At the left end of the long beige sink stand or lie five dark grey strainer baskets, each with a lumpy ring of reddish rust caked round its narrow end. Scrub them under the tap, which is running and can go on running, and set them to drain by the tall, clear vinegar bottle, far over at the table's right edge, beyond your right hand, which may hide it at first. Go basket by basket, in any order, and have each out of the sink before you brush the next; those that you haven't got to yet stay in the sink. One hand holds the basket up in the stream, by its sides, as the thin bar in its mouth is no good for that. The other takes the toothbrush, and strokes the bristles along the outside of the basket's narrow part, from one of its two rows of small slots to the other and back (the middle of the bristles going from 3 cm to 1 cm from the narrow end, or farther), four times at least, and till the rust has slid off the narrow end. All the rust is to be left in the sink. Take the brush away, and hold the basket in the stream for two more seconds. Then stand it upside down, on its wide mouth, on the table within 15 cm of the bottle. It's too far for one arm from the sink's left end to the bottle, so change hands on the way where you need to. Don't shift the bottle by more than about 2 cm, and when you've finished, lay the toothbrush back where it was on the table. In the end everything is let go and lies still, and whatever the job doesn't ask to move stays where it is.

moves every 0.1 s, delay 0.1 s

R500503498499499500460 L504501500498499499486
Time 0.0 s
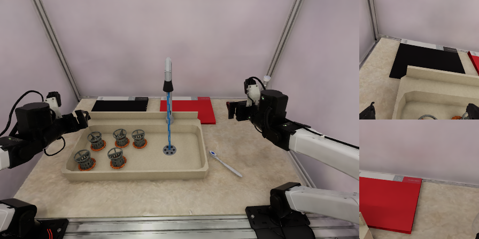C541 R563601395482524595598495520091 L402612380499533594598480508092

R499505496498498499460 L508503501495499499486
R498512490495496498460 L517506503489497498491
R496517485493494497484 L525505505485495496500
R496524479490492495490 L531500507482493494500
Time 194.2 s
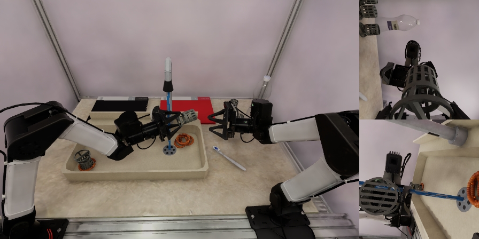C541 R532617379404515523520595525086 L506609375591487539488401494056

R490470497507495512500 L502493508502501494490
R490471496506496512500 L503493508502501493490
R491473495507496510500 L502494508502501494490
R493475494509496507500 L502495508502501495490
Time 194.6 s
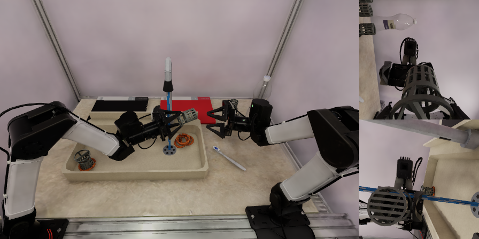C541 R530614380403507523512597521086 L506608376591484538485401493056

R496477494510496505500 L501497507501500496490
R497480494510497504500 L501496507501500496490
R497481494510497504500 L500498507501500497490
R497482494510497503500 L499499506
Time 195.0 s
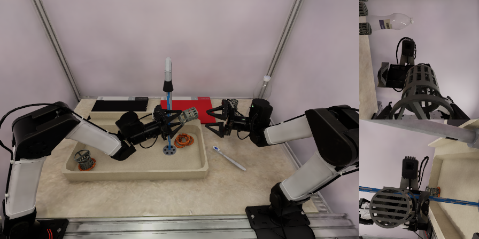C541 R529612380403505523510597521086 L507608376591481537483402492056

R497483495510497503500 L498499505
R498486495508497502500 L499499502
R499488496507498502500
R500492497505499501500
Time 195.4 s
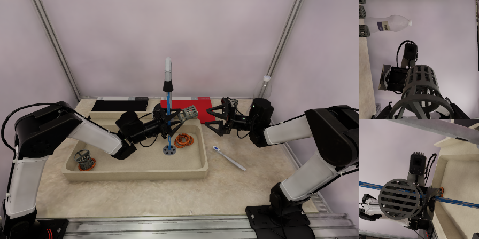C541 R529610379402502521507596526086 L506607378590479538481402492056

R500494499503499501500
R500497499
hold
hold
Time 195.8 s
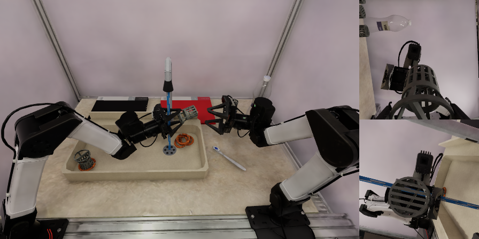C541 R529608378402500519506595530086 L506607378590479538481402492056

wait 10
R490496504
R481490508
R473490511
R472491515
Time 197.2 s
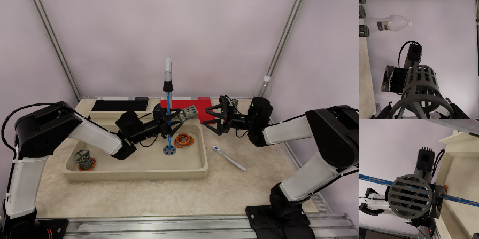C541 R525607377401500517505596529086 L506607378590479538481402492056

R482498516500504500500
R484502515499505499500
R486500514500505500500
R486497513501504500500
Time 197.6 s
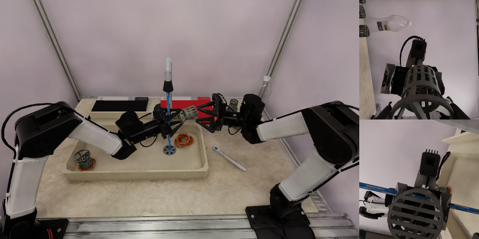C541 R519606379401500516505596529086 L506607378590479538481402492056

R486497512501503500500
R489496512501503500500
R489496511501503500500
R490497510501503500500
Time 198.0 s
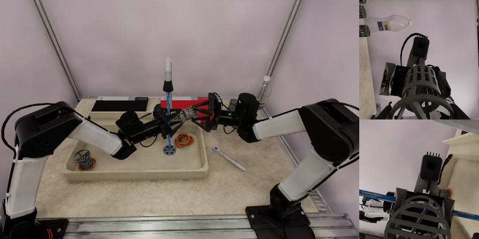C541 R515606379401501517505596528086 L507607378590480538481402492056

R490498510501503500500
R490498509501503500500
R491498509501503501500
R494497509502503501500
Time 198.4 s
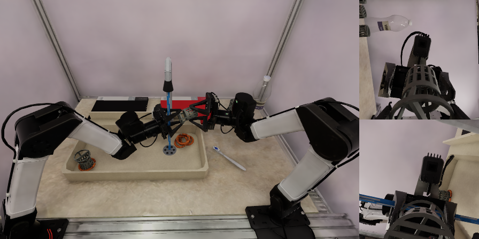C541 R512606380401501517506596528086 L507608378590480538481402492056

R496497509502503501500
R497495509503503501500
R498494508503502501500
R498494508503502501500
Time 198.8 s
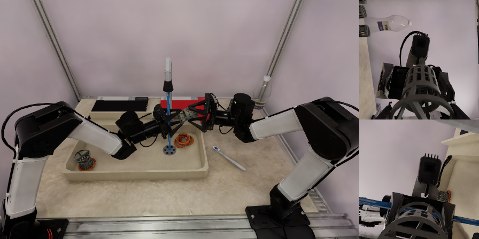C541 R511607380402502518506596527086 L507608378590480538481402492056

R498494508503502501500
R498495507
R499497504
R499498502
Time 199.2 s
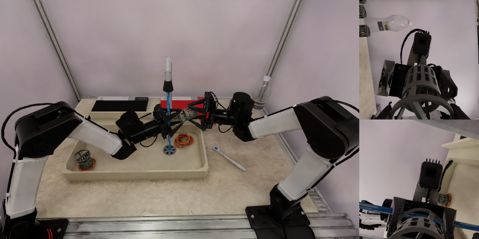C541 R511606382402501519506596528086 L507608378590480538481402492056

R500498500
R500498500
hold
hold
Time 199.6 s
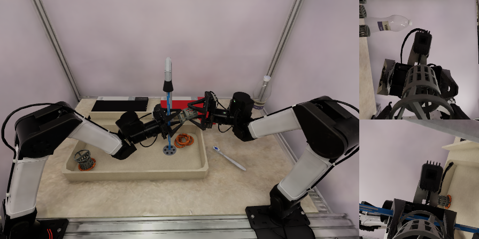C541 R511606382402500520506596529086 L507608378590480538481402492056

R500499500500499500460
R500499499500499500460
R500500499500499500460
R500501499500499500460
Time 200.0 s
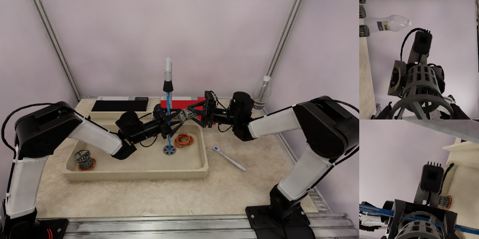C541 R511605382402500520506596529046 L506607378590479538481402492056

R500500499500499500460
R500500499500499500460
R500500499500500500460
hold
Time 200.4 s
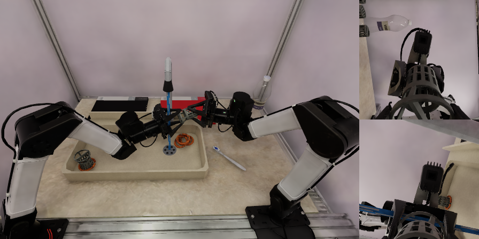C541 R511605382402500520506596529045 L506607378590479538481402492056

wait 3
L500501500500500500522
L500501500500500500522
L500501500500500500521
hold
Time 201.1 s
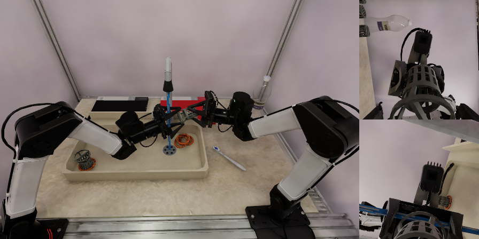C541 R511605382402500520506596529045 L507607378590479538481402492076

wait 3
R505501499500500499490 L493500497
R510502499500500498490 L486502494
R522506501501501494490 L473504490498500504500
R532510502502501490490 L461500486498500506500
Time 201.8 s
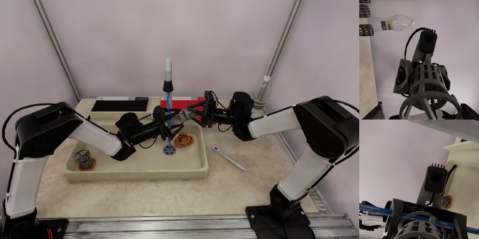C541 R511606382402501519507595529045 L506610377591482538483402494077

R531506503502502492490 L463493490499500505500
R534511503503502488490 L462485492499499508500
R534521503501501483490 L463485492498500513500
R528522502499501484490 L470491490497501513500
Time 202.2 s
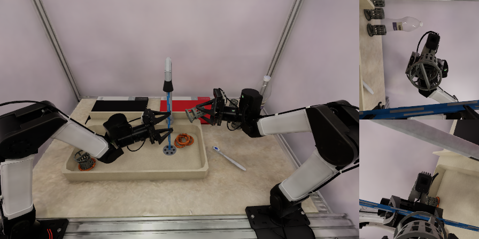C541 R520606384403508523515593534045 L495612374591491540491400498077

R533520506500502483490 L467493491496501516500
R534521504501501481490 L465502490493501520500
R528518502500500485490 L470512490492501519500
R533519502500501483490 L466511490492501520500
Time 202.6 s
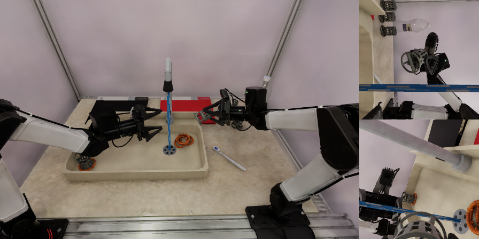C541 R530611388406522528532588536045 L486608372591504540504400502077

R535521500500500482490 L464514488491502522500
R529516499500500485490 L469516489491502519500
R534518502501501483490 L465511488492501520500
R536524502500502481490 L464508486492502521500
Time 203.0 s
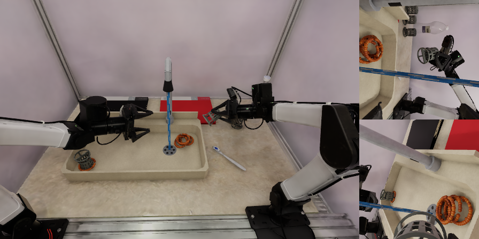C541 R539615391411534531545581539045 L476610371589524540521403511077

R530521501498502484490 L471505489493502517500
R535523504498503483490 L467499490494502518500
R537526503498503481490 L464502487493502520500
R531523502498502484490 L469502488494502517500
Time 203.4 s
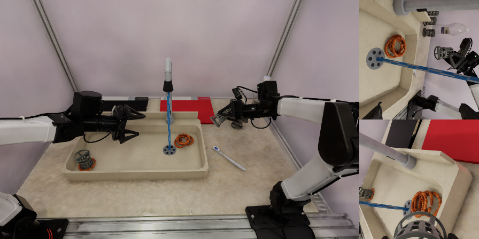C541 R548618393418546534557571541045 L467613369582542538538409519077

R536523504498503483490 L465502486493502518500
R538524504499503482490 L461505485492502520500
R532520503498502485490 L467503488494502516500
R536520504499503483490 L462503488494501518500
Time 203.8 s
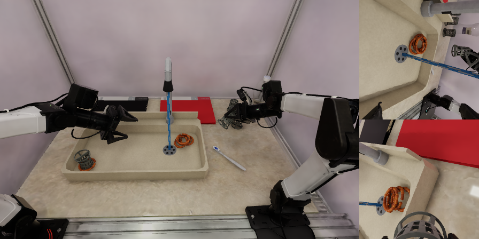C541 R558623396428557538569560541045 L458615367574559533553419526077

R538521504499503482490 L459505485493501520500
R532518503498502485490 L466502488495501517500
R537520504498503484490 L462504488494501518500
R539521504499503482490 L459508485492501521500
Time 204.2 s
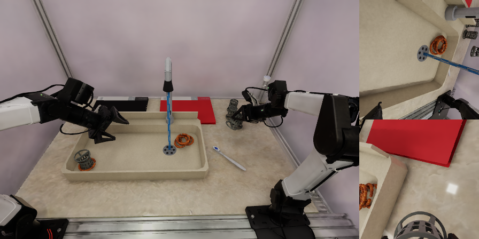C541 R567627399438566543578547541045 L449617365563572528565431531077

R531517502499503485490 L465506488494501517500
R536518504499504484490 L461509488493501519500
R539519506500504483490 L458515486491501521500
R533516505499503486490 L464512488492500518500
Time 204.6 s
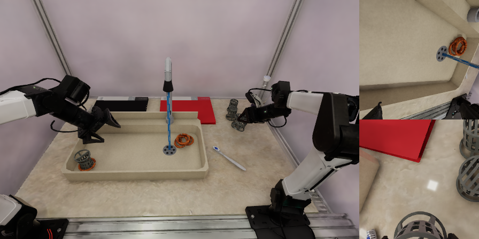C541 R576631401450574546585533540045 L440619362551583523575444534077

R538517507500504484490 L461512488491500520500
R540516510502504482490 L458513486490501522500
R534513509502503485490 L464510489492501518500
R534516511502504485490 L461512487491500519500
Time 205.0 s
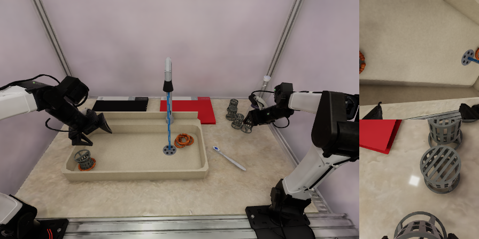C541 R585636403463579548590519538045 L430623360536592517583461538077

R530518511502503486490 L461511486491501519500
R526519510501503488490 L463510487492500518500
R519521508500503491490 L465508489492500517500
R512522506499503493490 L469507489493500515500
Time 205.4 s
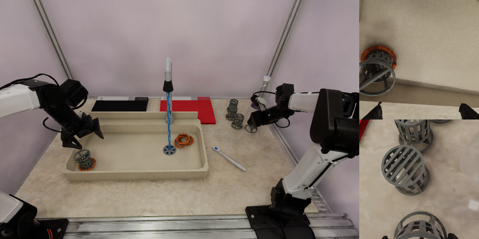C541 R592639407474581552593506538045 L421627358521597510588476541077

R507523504499503495490 L472505490494500514500
R505524502498503497490 L475504491494500512500
R502523499497502498490 L478502491495501511500
R500519498497502499490 L482501492495500509500
